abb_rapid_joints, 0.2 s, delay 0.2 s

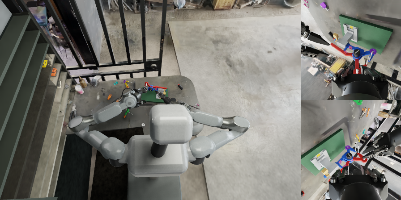R joints 5 27 -45 136 -42 -23 -48, 490 -31 199, 77 46 -45, 8 63 78, 39. L joints -5 -37 40 -121 57 -7 53, 554 56 181, 72 -42 -55, 10 85 -51, 25. Camera -184 39 1283, 49 -1 -87, -2 -100 0
T_ROB_R: MoveAbsJ [4.7,26.9,-44.8,136.4,-42.5,-23.0,-47.7], vmax, fine, tool0;
T_ROB_R: g_MoveTo 38.6;
T_ROB_L: MoveAbsJ [-4.9,-37.3,39.6,-121.4,56.7,-6.9,52.6], vmax, fine, tool0;
T_ROB_L: g_MoveTo 24.8;

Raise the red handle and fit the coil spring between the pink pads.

T_ROB_R: g_MoveTo 39.4;
T_ROB_L: MoveAbsJ [-4.7,-39.2,40.5,-118.9,58.3,-7.0,51.9], vmax, fine, tool0;
